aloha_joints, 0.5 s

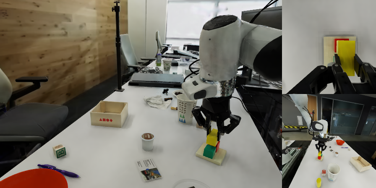R joints 12 -1 -3 -154 -23 143 -41, 370 17 81, -11 -26 -96, -94 35 1, 27. Camera 448 577 400, 26 -90 -34, -96 -28 1
[0.204, -0.021, -0.060, -2.685, -0.395, 2.493, -0.714, 0.31]

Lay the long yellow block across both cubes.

[0.201, 0.011, -0.061, -2.687, -0.425, 2.532, -0.682, 0.00]
